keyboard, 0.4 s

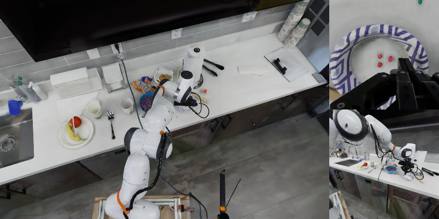R 126 1293 732, 1 100 3, -100 1 7, 4. Camera 1360, 0 88 47, 100 0 0

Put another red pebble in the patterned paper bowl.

> d8 f16 w9 x4
